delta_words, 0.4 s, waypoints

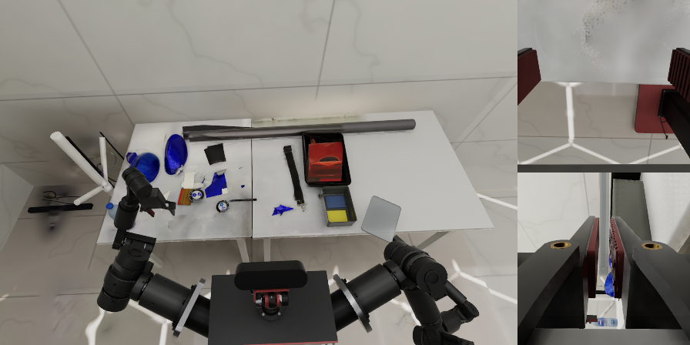R 593 1205 422, -61 -4 79, -3 100 3, 8. L -474 1142 532, 0 100 3, 100 0 6, 86. Camera 1289, -2 83 55, 100 3 0

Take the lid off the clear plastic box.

R left 2 down 26 away 1 cw 1 close 4 L right 0
